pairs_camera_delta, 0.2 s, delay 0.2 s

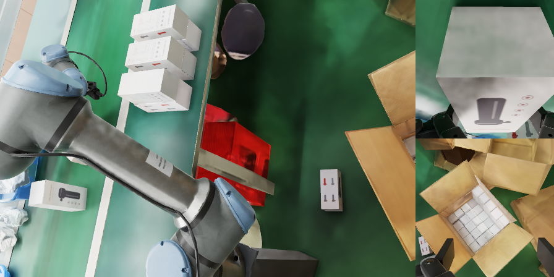R 385 -2 294, 61 -19 77, 79 20 -58, 88. L -430 -6 1238, 4 77 63, 69 44 -58, 74. Camera 1584, -51 -27 -81

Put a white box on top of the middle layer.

L: position x=-14 y=-17 z=-36 rotation rx=+1.0 ry=+0.9 rz=+2.7 grip=-1
